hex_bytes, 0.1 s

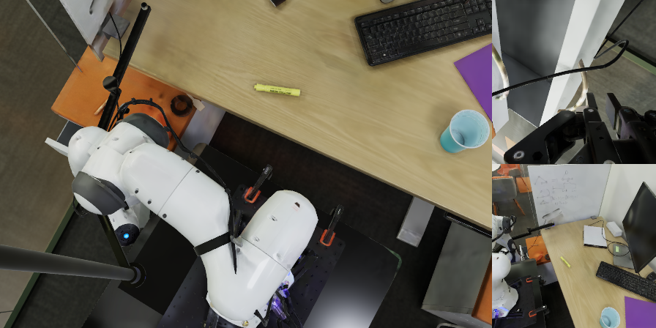R -430 1686 299, -36 79 50, -14 48 -87, 17. Camera 2156, 0 98 22, 100 0 0

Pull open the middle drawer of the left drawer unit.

800800800803802808CD0
